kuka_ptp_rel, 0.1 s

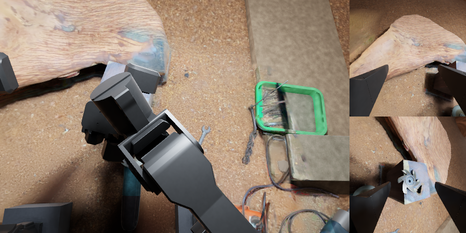R joints 38 73 64 -38 5 -42, 289 -20 306, 58 35 -73, 81 -30 50, 79. L joints 0 71 74 -45 0 0, 353 230 369, 74 -1 -67, 0 -100 1, 86. Camera 136 -82 750, 27 -11 -96, -3 -99 11

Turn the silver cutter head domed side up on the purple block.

R: PTP_REL {A1 2.31, A2 -4.05, A3 -7.12, A4 7.95, A5 3.30, A6 -7.54}
R: GRIP(78.3)
